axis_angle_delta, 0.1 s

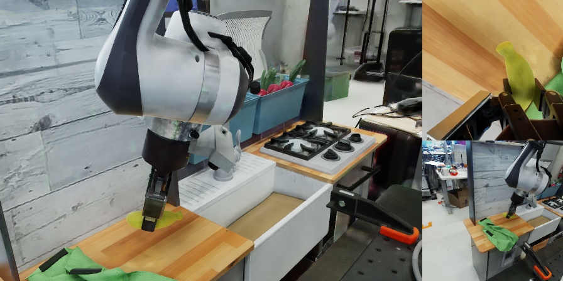R 637 -26 71, 19 17 -97, -69 72 -1, 25. Camera 177 315 445, 63 -68 -38, -73 -68 0

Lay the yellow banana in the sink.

position: -0.6 0.1 0.9; rotation: 0.67 0.63 -0.38 0.8; gripper: 0.0
